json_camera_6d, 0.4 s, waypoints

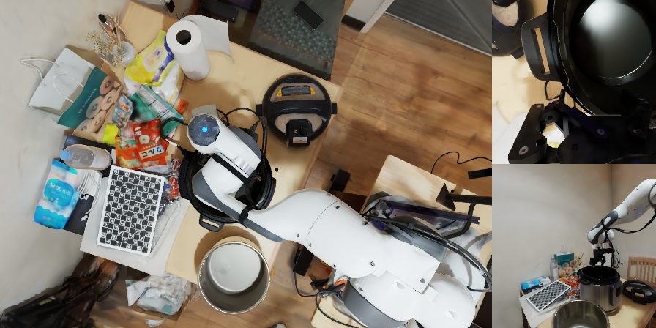R -91 -56 1029, -1 5 100, -50 87 -5, 88. Camera 1238, 0 -4 -100
{"arm": {"position": [-0.091, -0.056, 1.029], "rotation": [0.867, 0.498, -0.013, -0.498, 0.866, -0.047], "gripper": 0.088}}

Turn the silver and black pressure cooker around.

{"arm": {"position": [-0.082, -0.063, 1.035], "rotation": [0.630, 0.776, -0.028, -0.777, 0.629, -0.024], "gripper": 0.088}}
